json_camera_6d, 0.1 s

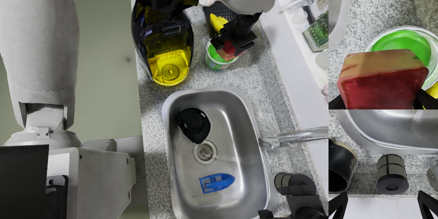R 372 279 456, 34 23 91, -14 -95 29, 88. L 264 -244 631, 6 25 97, -48 -84 25, 69. Base. Camera 840, 0 -29 -96
{"right": {"position": [0.372, 0.279, 0.456], "rotation": [-0.929, 0.224, 0.293, -0.136, -0.947, 0.292], "gripper": 0.088}, "left": {"position": [0.264, -0.244, 0.631], "rotation": [-0.878, 0.475, -0.067, -0.475, -0.843, 0.253], "gripper": 0.069}, "base": [0.000, 0.000, 0.000]}

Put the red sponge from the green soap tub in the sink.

{"right": {"position": [0.372, 0.279, 0.456], "rotation": [-0.929, 0.224, 0.295, -0.136, -0.947, 0.292], "gripper": 0.090}, "left": {"position": [0.266, -0.203, 0.617], "rotation": [-0.936, 0.352, -0.004, -0.340, -0.900, 0.271], "gripper": 0.029}, "base": [0.000, 0.000, 0.000]}
